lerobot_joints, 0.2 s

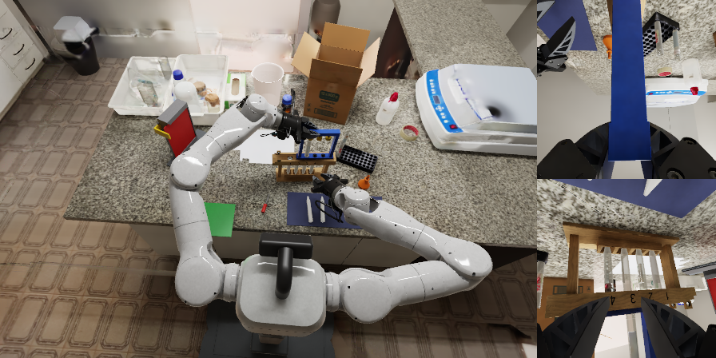R joints 24 -15 -35 -132 -74 -13 30, 469 -132 139, 76 40 -51, -42 91 9, 34. L joints -20 -70 21 -56 87 -14 53, 558 -106 287, 9 -90 -42, 99 10 0, 20. Camera -166 30 1079, 54 3 -84, 8 -100 1
{"right_j1.pos": 23.5, "right_j2.pos": -14.7, "right_j3.pos": -34.8, "right_j4.pos": -131.8, "right_j5.pos": -74.2, "right_j6.pos": -12.6, "right_j7.pos": 29.8, "right_grip.pos": 38, "left_j1.pos": -20.1, "left_j2.pos": -70.5, "left_j3.pos": 20.7, "left_j4.pos": -56.5, "left_j5.pos": 86.6, "left_j6.pos": -14.0, "left_j7.pos": 53.3, "left_grip.pos": 22}

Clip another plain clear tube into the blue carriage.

{"right_j1.pos": 26.2, "right_j2.pos": -16.6, "right_j3.pos": -32.9, "right_j4.pos": -132.4, "right_j5.pos": -62.5, "right_j6.pos": -19.3, "right_j7.pos": 36.4, "right_grip.pos": 38, "left_j1.pos": -20.2, "left_j2.pos": -70.5, "left_j3.pos": 20.7, "left_j4.pos": -56.5, "left_j5.pos": 86.6, "left_j6.pos": -14.0, "left_j7.pos": 53.3, "left_grip.pos": 0}
